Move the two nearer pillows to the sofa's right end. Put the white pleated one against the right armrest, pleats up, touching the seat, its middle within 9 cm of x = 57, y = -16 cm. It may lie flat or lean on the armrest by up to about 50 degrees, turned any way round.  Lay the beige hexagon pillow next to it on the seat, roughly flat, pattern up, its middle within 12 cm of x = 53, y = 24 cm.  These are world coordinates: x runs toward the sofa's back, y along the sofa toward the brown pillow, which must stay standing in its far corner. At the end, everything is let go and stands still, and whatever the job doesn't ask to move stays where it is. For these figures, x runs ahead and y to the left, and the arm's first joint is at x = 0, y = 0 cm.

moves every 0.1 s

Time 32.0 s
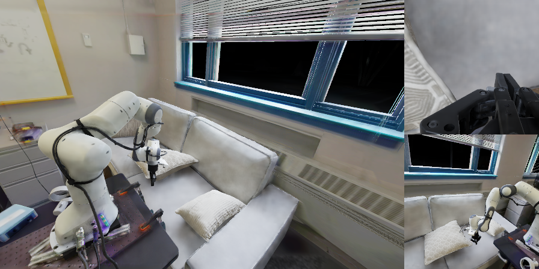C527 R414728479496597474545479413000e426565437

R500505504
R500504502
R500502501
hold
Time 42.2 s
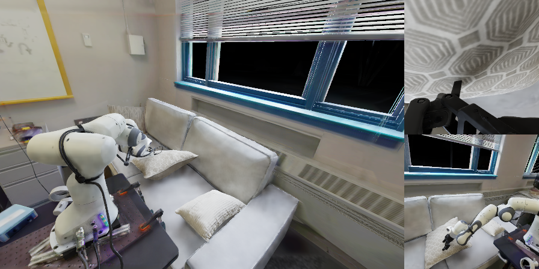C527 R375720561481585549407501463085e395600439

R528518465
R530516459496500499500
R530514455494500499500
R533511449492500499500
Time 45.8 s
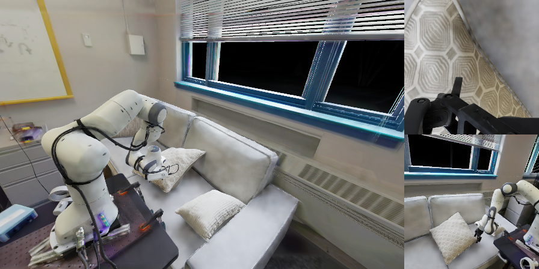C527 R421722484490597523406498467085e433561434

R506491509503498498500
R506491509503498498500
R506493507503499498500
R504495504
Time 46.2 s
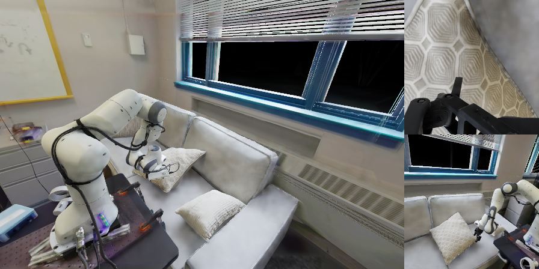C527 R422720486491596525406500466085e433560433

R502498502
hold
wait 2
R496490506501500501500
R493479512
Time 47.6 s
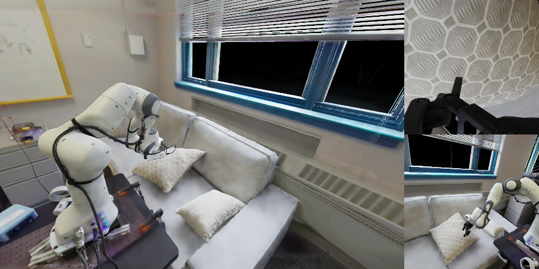C527 R409698523486591538408503461085e423553435

R467519588505502504500
R469528589505503504500
R472535583505503504500
R475539577505503504500
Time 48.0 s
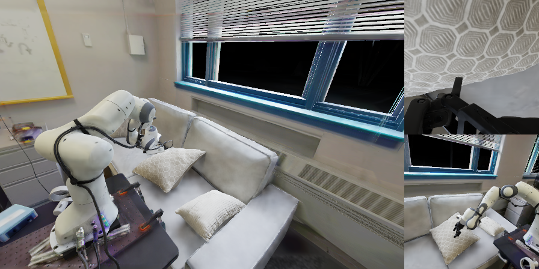C527 R400701546483589543408502460085e416566440

R481538564504503504500
R485536553503504503500
R491528536502504503500
R495521524501504502500
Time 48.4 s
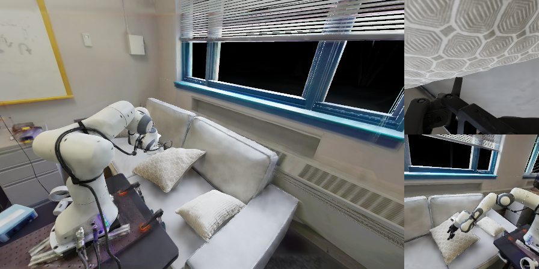C527 R396707558482587546408502460085e411581442

R497515514500503502500
R498511509499503502500
R497509506499503502500
R496509504499503502500
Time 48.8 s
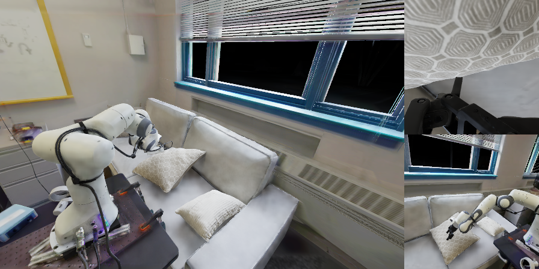C527 R396709560482587546408501461085e409585442

R497507504
R499504504
R501501504
R502499503
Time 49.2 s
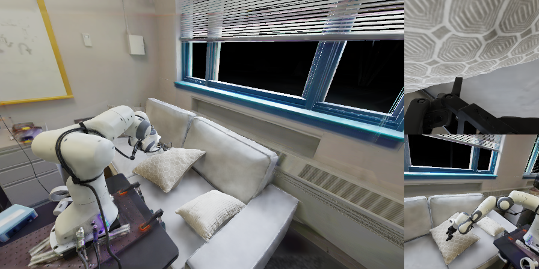C527 R395711561482587546407500463085e408588441

R502498502
R502498500
hold
R500500498
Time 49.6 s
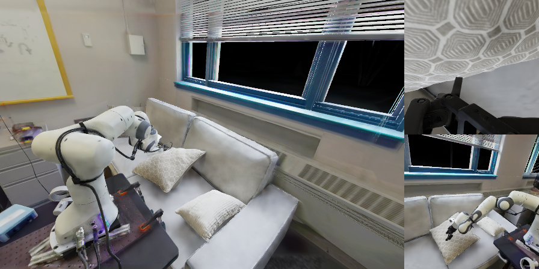C527 R395711562482587547407500463085e408588441

R500500498
R500500498
R500500498
R500500498
R500500498
R500500498
R500500498
R500500498
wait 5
R500509500
R500519500
R500529500
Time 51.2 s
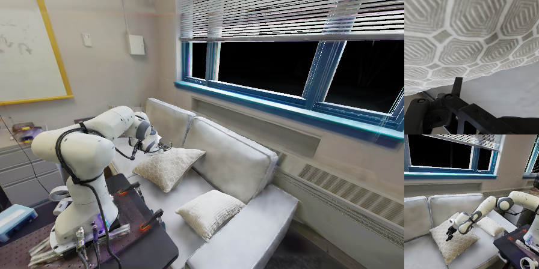C527 R395713560482587546407500463085e408589441

R501536502
R502535503
R503531503
R504526498
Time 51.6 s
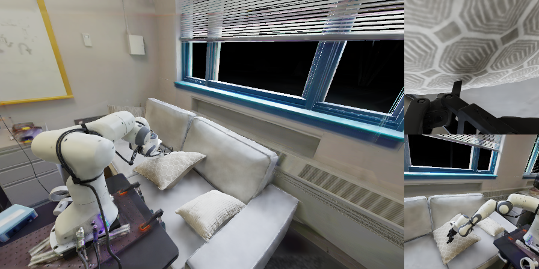C527 R396721558482588545407499464085e407596440

R506520497
R508513494503499499500
R512513488
R517513480
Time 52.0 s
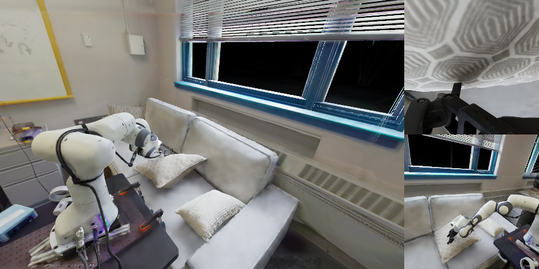C527 R397722558482587546407501463085e408598439

R521513473
R523512467498499500500
R524511462496499500500
R527509453494500499500
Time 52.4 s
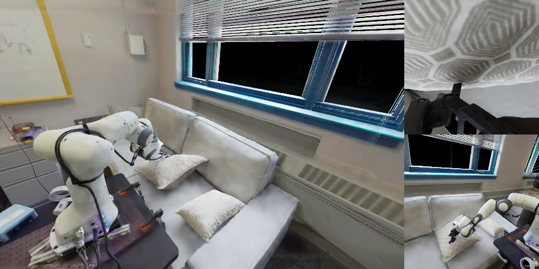C527 R401722554483586548407502463085e412594439

R530508445493500499500
R526508449493500499500
R526507445492500499500
R525506441492500498500
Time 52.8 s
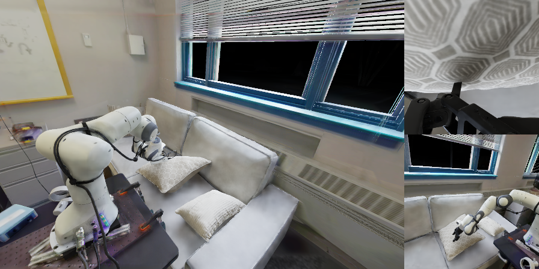C527 R408721545484588545407501465085e419586439

R521507447493500498500
R522507444492500498500
R522506442492500498500
R519507448493500499500
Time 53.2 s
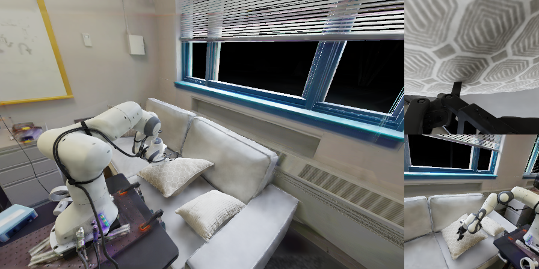C527 R414720534486590542406502465085e423579439

R519506447493500499500
R518506449493500499500
R517506451493499499500
R512506460495499499500
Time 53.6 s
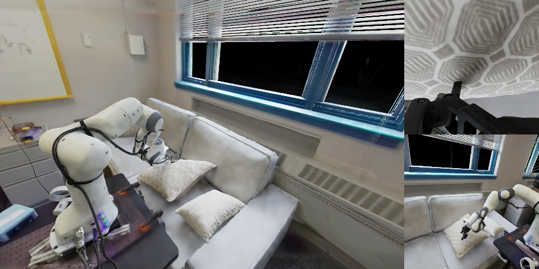C527 R419719524488592538406502466085e427573437

R510506464495499499500
R508507468496499499500
R507507470496499500500
R506507473497499500500
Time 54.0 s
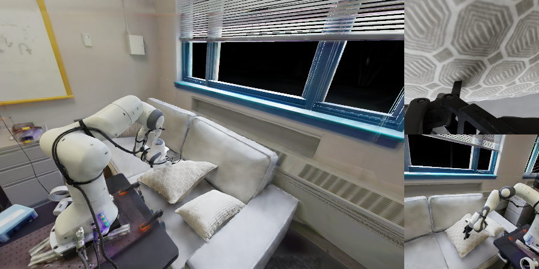C527 R421719518489593535406501466085e429570437

R506507475497499500500
R505508477497499500500
R505508479497499500500
R505508479
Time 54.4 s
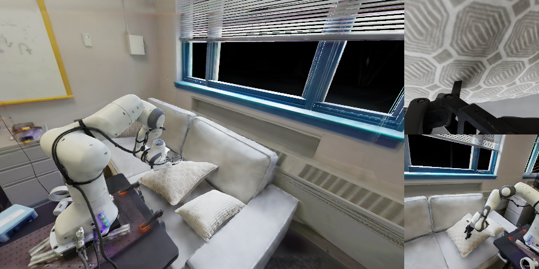C527 R423719515489593534406501467085e430568436

R504508480
R503508483
R502508486
R501508488
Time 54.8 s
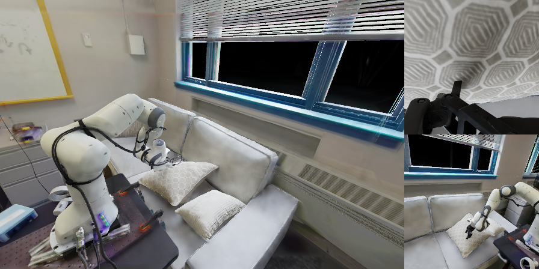C527 R424719513489594534406501467085e431567435

R500508489
R500508490
R500508490
R500508491
R500508491
R499497492
R498486493
R493464490
R489444490
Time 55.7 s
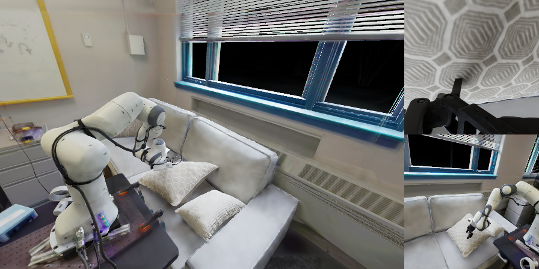C527 R424716510489594532406501467085e431562434

R483427491
R478418489
R475421486
R474428483
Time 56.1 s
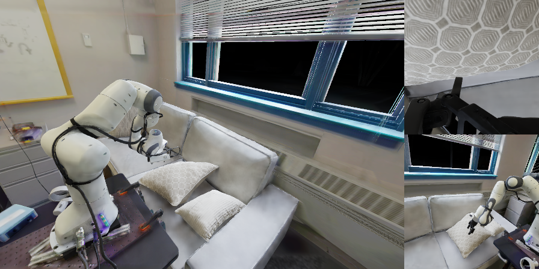C527 R420696508490594533406501467085e428545430

R477442484
R480452487
R485468493
R488480499
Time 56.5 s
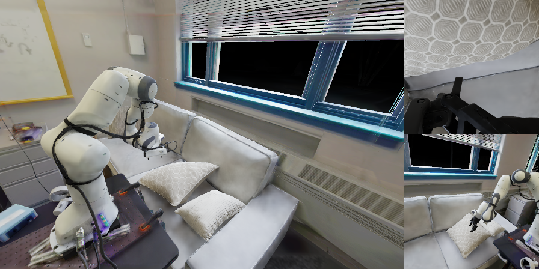C527 R417684503490594532406501466085e425532425

R490489503
R491493506
R491494508
R492494510
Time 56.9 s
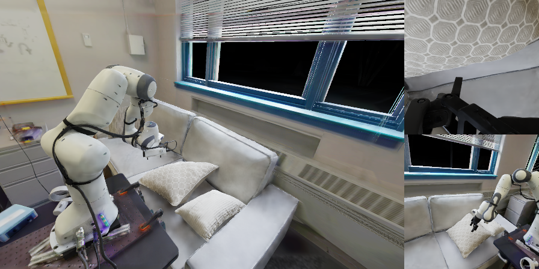C527 R416683502489594532406501466085e424531424

R493494510
R495496508
R498498507
R500500505
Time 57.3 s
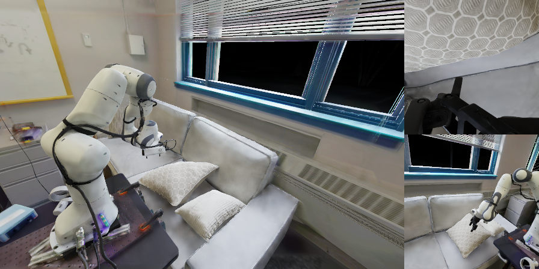C527 R414681504489594532406500466085e424530424

R501501503
R500502501
R500502500
R500502500
R500502500
R500502500
R500502500
R500502500
R500502500
hold
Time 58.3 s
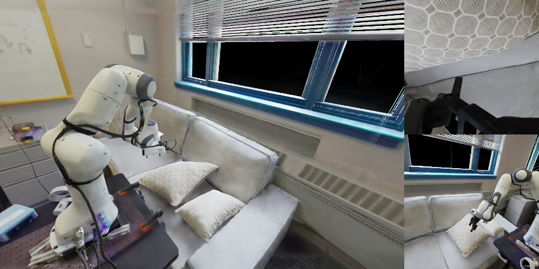C527 R414681504488594532406500466085e424530424

hold
hold
hold
hold
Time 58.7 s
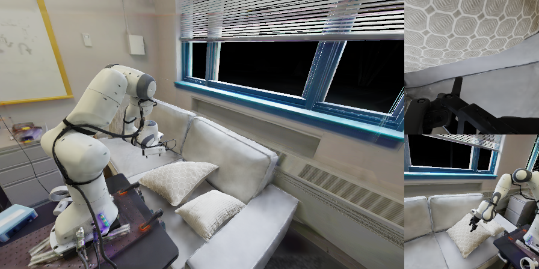C527 R414681504488594532406500466085e424531424

hold
hold
hold
hold
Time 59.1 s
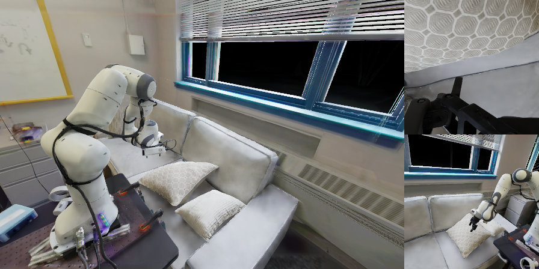C527 R414681504488594532406500466085e424531424

hold
hold
hold
hold
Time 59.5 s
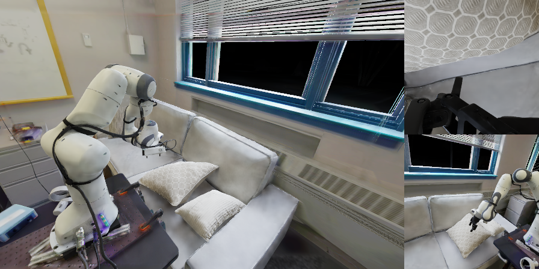C527 R414681504488594532406500466085e424531424

done
